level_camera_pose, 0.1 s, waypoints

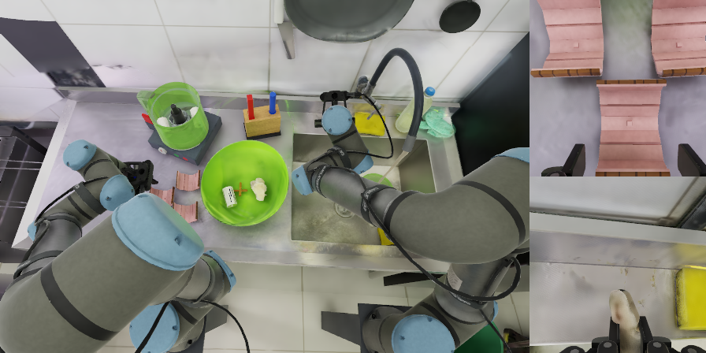R 249 905 595, 22 82 53, 97 -21 -8, 17. L -367 929 332, 26 97 1, 1 0 -100, 78. Camera 1223, 0 92 39, 100 0 0
R562726399522582553597479492017 L408732333526597501501500400078

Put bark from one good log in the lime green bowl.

R547710386522581554597479491000 L411741333526596500501500400079
